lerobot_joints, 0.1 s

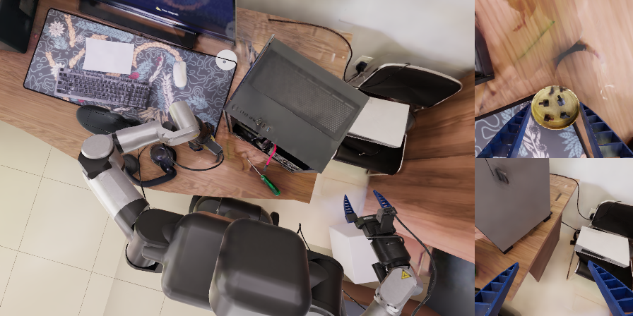R joints 46 -38 -47 -125 75 -59 33, 247 -407 202, 75 33 -58, 42 -91 2, 102. L joints -49 68 -62 -106 -102 -68 -25, 310 219 31, -8 -16 -98, -93 38 1, 69. Camera 215 54 1076, 6 1 -100, 26 -96 0
{"right_j1.pos": 45.9, "right_j2.pos": -37.6, "right_j3.pos": -47.3, "right_j4.pos": -124.8, "right_j5.pos": 74.6, "right_j6.pos": -58.6, "right_j7.pos": 33.0, "right_grip.pos": 100, "left_j1.pos": -48.6, "left_j2.pos": 67.8, "left_j3.pos": -61.9, "left_j4.pos": -105.8, "left_j5.pos": -102.1, "left_j6.pos": -67.9, "left_j7.pos": -24.8, "left_grip.pos": 67}

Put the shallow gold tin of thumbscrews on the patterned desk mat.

{"right_j1.pos": 45.9, "right_j2.pos": -37.6, "right_j3.pos": -47.3, "right_j4.pos": -124.8, "right_j5.pos": 74.6, "right_j6.pos": -58.6, "right_j7.pos": 33.0, "right_grip.pos": 100, "left_j1.pos": -49.3, "left_j2.pos": 68.6, "left_j3.pos": -60.4, "left_j4.pos": -96.6, "left_j5.pos": -97.2, "left_j6.pos": -67.7, "left_j7.pos": -14.7, "left_grip.pos": 59}
